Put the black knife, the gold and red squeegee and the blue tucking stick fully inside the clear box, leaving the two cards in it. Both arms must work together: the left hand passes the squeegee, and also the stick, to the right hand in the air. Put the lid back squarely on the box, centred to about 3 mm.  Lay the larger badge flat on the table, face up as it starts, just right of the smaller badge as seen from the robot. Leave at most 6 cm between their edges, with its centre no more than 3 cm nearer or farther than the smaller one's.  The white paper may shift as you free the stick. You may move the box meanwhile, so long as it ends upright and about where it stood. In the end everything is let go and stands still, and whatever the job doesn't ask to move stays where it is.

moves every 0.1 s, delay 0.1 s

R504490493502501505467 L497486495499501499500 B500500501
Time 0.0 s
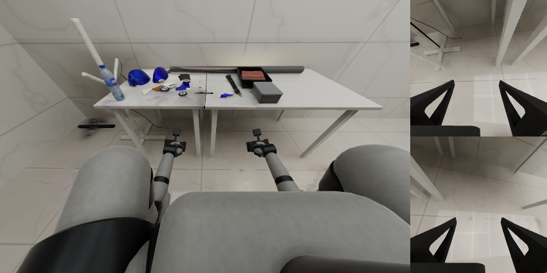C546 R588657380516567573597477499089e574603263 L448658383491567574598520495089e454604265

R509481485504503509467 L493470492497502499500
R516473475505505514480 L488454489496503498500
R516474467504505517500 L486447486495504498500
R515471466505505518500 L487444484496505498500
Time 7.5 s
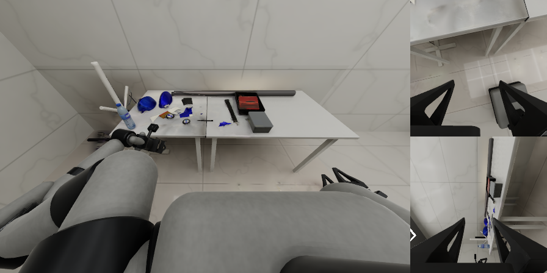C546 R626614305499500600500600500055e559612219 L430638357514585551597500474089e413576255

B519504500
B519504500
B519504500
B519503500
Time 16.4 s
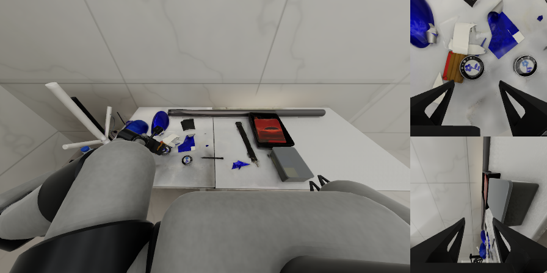C546 R626633310499504600500600496055e559612226 L431644364521587545587504450089e415570264

R501528501 L501509511499513503500
R500527501498501499500 L501510513500516503500
R500520499 L501506509500510502500
R502507498e499500505 L502506510500510502500
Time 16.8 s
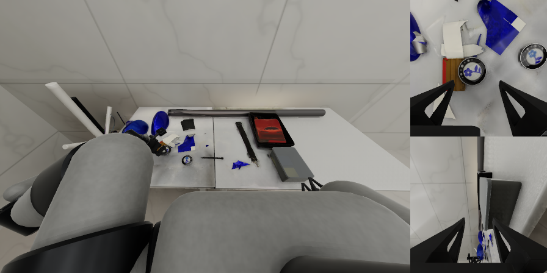C546 R625644312500505600499600495055e560612226 L431650367525589538576507435089e417570269

R502501499e498501507 L502511511499514503500
L501509508499510502500
R499498501 L503505507500509501500
L502505507500510501500
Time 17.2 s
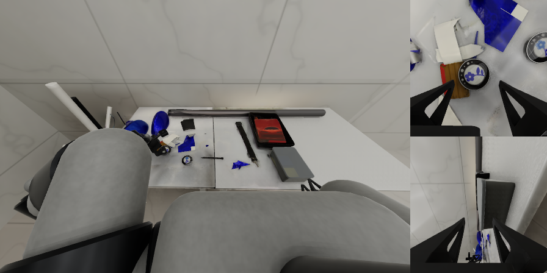C546 R625645311500507600500600493055e560612227 L431654370528590533564508424089e420572273

L500507506499508502500
L502506505499507501500
L504502504500505500500
Re499500506 L502502504500504501500
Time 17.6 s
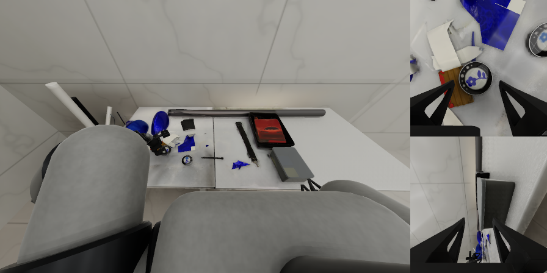C546 R625645311500507600500600493055e560612227 L431656372530591529555509417089e423573277

Re498500507 L500504504499505501500
R501499501 L501505504499506501500
L502504504500506501500
L503501503500503500500
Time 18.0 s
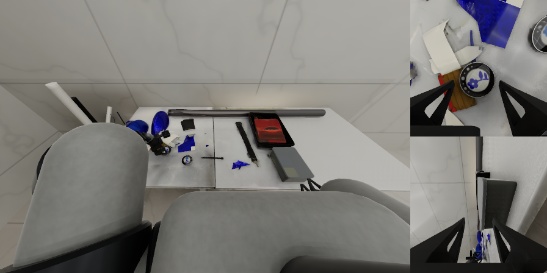C546 R625645312500506600500600494055e560613228 L431658374530592526549509413089e425574279

L502499501
hold
hold
hold
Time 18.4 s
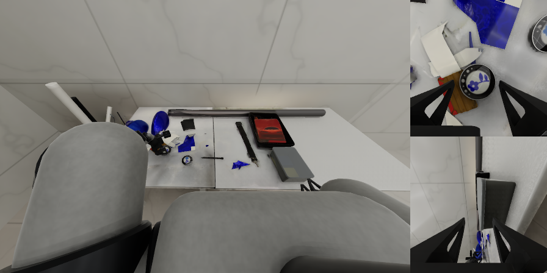C546 R625645312500507600500600493055e560613228 L432659374531591526547509412089e426574280

hold
R501499504 L500501500501500501500
R502499508 L499503500
R501499512 L498505499501500502500
R501500512 L500504500
R501500511 L500504499
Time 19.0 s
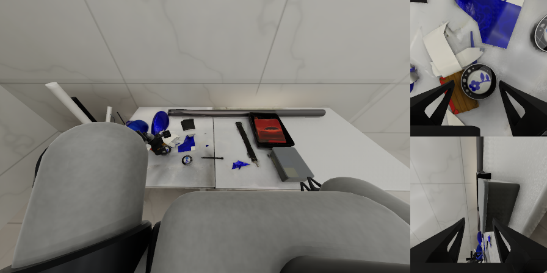C546 R626644314500506600500600494055e560613230 L431659375530592527547510413089e426574280

R501501511 L501503499
R501502508 L500504499
R500502507 L500506499
R501502504 L500508499
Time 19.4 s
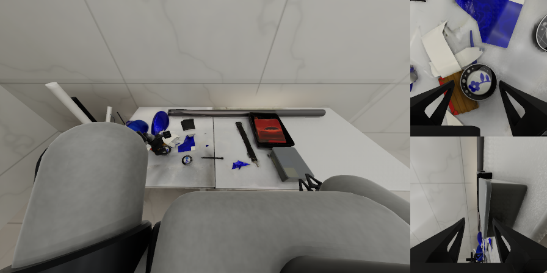C546 R626644318500505600500600495055e561613233 L431660375529592527547511412089e426574280

R501501502 L500509500
L501509499
L500506500
L499503501
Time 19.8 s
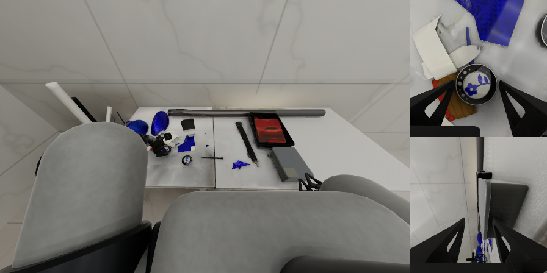C546 R626644318500506600500600494055e561613233 L432663374530592526547510412089e428576281

hold
R501500501500500500460 L499500501501500501484
R500500501500500500460 L499499501501500501484
R500499500500500500460 L499499500500499501490
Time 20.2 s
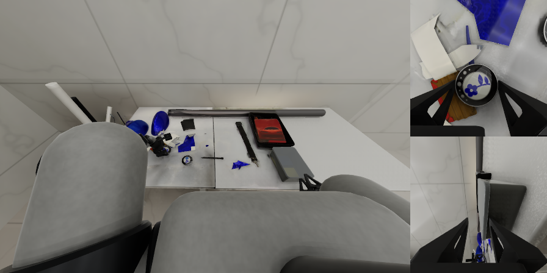C546 R626645318500506600500600494031e561613233 L432664374529592526547510412083e428576281

R500498500500500500479 L499500499500499501490
R500499500500500500493 L500500500500500500490
R500499500500500500494
R500499500500500500494
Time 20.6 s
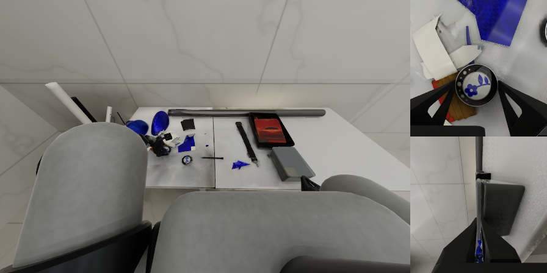C546 R626645319500506600500600494007e561613233 L432664374529592527547511413083e428576281

hold
hold
R500499498 L499496500
R500500496 L499493499
R500500493 L501485500
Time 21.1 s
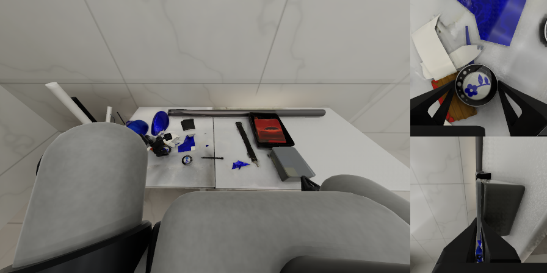C546 R626645319500506600500600494007e561613233 L432664374529592527547511412083e428576281

R499499492 L500479500
R499500491 L499478500
R499500491 L498480500
R499499493 L499485500
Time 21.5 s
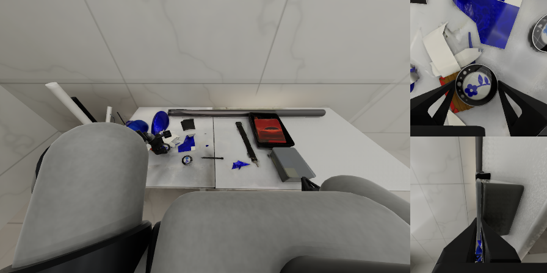C546 R626645317501506600500600494007e561613233 L432658374529592527547511412083e425573279

R499497495501499500494 L500492500
R499494496503499500494 L501497499
R499491497504499500494 L502498500
R499490498504499501494 L501498500
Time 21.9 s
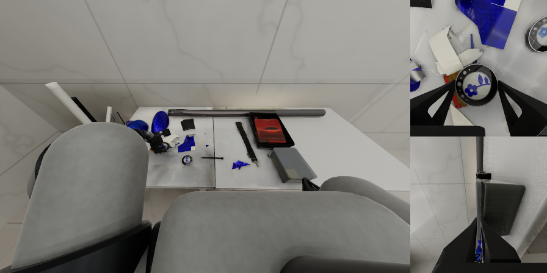C546 R626645316500505600500600495007e561613231 L431655374528592527547511412083e423572279

R499489498504499501494 L501498500
R499488499504500500494 L502498500
R499488499504500500494 L501498500
R499488499503500500494 L500498500
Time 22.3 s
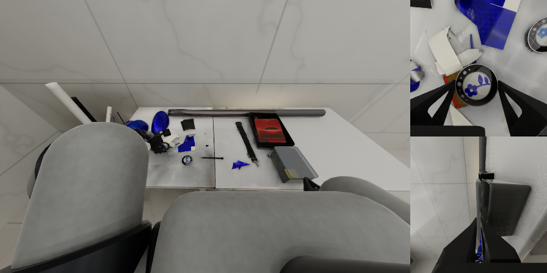C546 R626642316500502600500600498007e561613231 L432655374529592527547511412083e423572279

R499492499
R498495499
R498497499
R498496500
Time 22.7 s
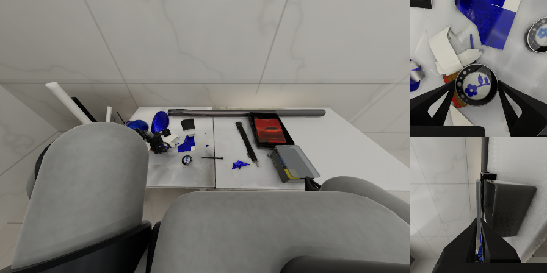C546 R626641316501501600500600499007e560613231 L431655374529592527547511412083e423571279

R498496500
R498496499
R499497499
R500498500
hold
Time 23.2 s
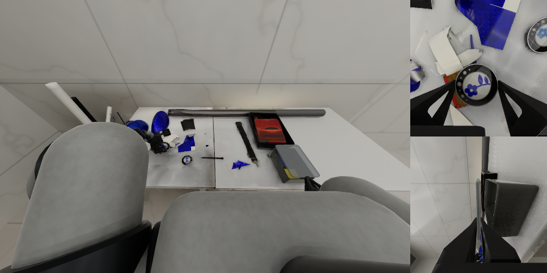C546 R626640316500500600500600500007e560613231 L431654374529592527547511412083e423571278

hold
R511499496500502500494 L506499493500499499490
R523499492500505500494 L512500485500497497490
R534500489500508500494 L514502479499496496490
R536498491500509500494 L513508472497496496490
R532497494500508499494 L511507477498497497490
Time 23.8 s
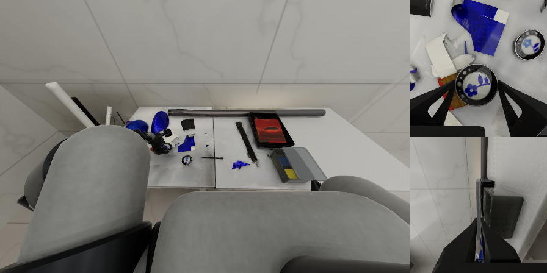C546 R634641311508500600499600500007e563613232 L437653369533590528551508414083e420570274

R532499494500508499494 L511504479499496497490
R536500492500509500494 L512503478498496497490
R534498492500508500494 L511504479498497497490
R533497493500508499494 L508504482499497498490
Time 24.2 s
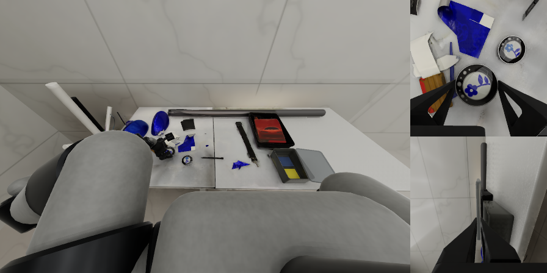C546 R647641307519500598499600500007e568612234 L443654361537589528555503416083e417569269

R536499492499509499494 L508503483499497498490
R532499492499508499494 L506503486499497498490
R528506494499506500494 L501502492
R527513495500506500494 L499502497
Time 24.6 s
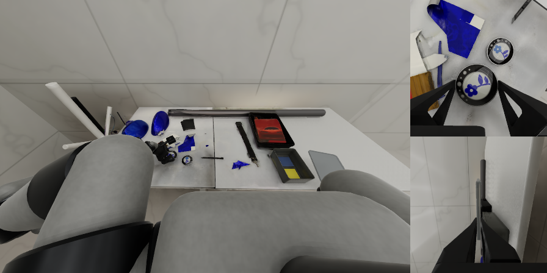C546 R659641304529501596499600499007e573611235 L447654355539588528557500418083e415568266

R520524496500505499494
R510530501
R505521501
R506515500
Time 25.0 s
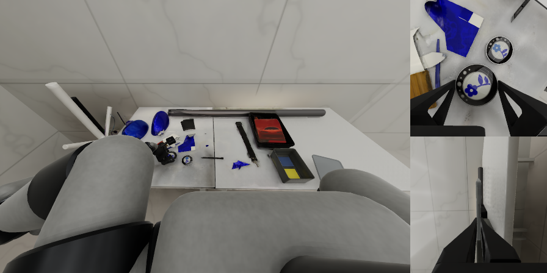C546 R664650302534500594498600501007e579609236 L447655355539588527558500418083e415567266

R506515503
R503520502
R503513501
R504508501
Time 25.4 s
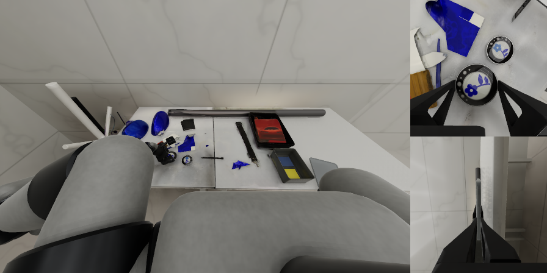C546 R665658302534501594498600500007e584608237 L447655355539588528558500418083e415567266

R504507503
R502508502
R503507501
R503506502
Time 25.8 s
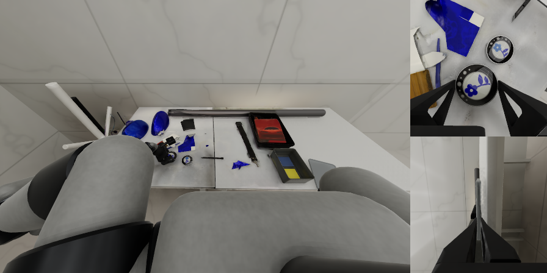C546 R666661302534500594498600500007e586607238 L447655355538588528558500418083e415567266

R502506502
R502505502
R502503501
R502501501
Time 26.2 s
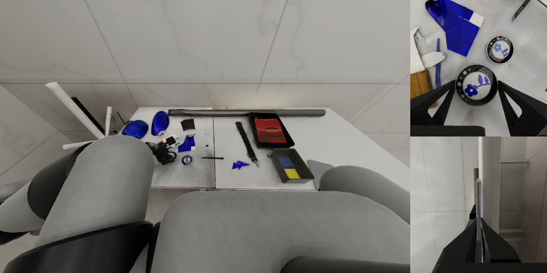C546 R666664302534500594498600500007e588606240 L447655355538588528558500418083e415568266

R503499502
R502500502
R502500502
R501500501
